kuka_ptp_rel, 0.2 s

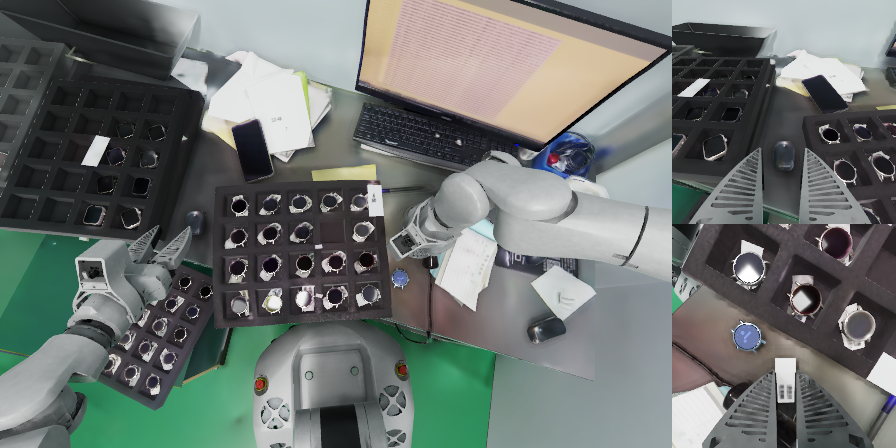R joints 48 -44 -125 -101 15 -24 58, 493 -190 32, 0 -1 -100, 88 47 0, 23. L joints 62 16 -17 -138 -10 77 -18, 540 324 104, 76 -8 -64, -11 -99 0, 52. Base. Head -16 52. Camera 354 28 705, 29 -7 -95, -8 -100 5

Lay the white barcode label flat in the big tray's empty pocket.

R: PTP_REL {A1 1.34, A2 -0.52, A3 0.03, A4 -1.06, A5 0.30, A6 -0.31, A7 1.00}
R: GRIP(22.7)
L: GRIP(54.2)
